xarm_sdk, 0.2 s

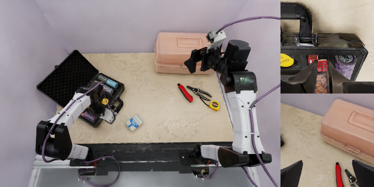R 374 -240 394, 85 39 -37, 42 -91 0, 90. L 246 260 75, -6 -11 -99, -86 50 0, 17. Camera -83 7 925, 47 0 -88, -1 -100 -1
right.set_servo_cartesian([374.3, -239.9, 394.4, -179.2, -68.5, 23.9])
right.set_gripper_position(850)
left.set_servo_cartesian([246.3, 260.1, 74.7, -179.9, -7.5, -120.3])
left.set_gripper_position(162)

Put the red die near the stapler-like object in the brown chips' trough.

right.set_servo_cartesian([374.2, -239.6, 394.5, -179.3, -68.5, 24.0])
left.set_servo_cartesian([247.6, 260.1, 69.0, -180.6, -7.7, -120.4])
left.set_gripper_position(0)
